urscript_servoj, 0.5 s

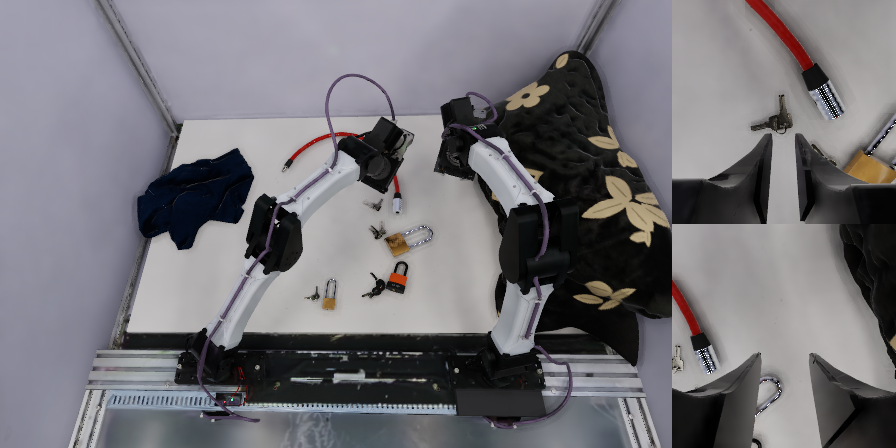R joints 12 110 95 -46 17 26, 453 -244 151, 52 -19 -83, -32 -95 1, 41. L joints -40 145 138 -51 -3 -4, 455 -69 92, 44 -31 -84, -58 -82 0, 18. Camera -163 2 965, 50 5 -87, 2 -100 -4
servoj([0.2023, 1.9216, 1.6588, -0.7963, 0.2940, 0.4568]) # right
rq_move(135) # right
servoj([-0.7017, 2.5264, 2.4126, -0.8881, -0.0519, -0.0642]) # left
rq_move(201) # left

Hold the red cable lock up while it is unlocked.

rq_move(132) # right
servoj([-0.7093, 2.4769, 2.4109, -0.9290, -0.0603, -0.0742]) # left
rq_move(203) # left
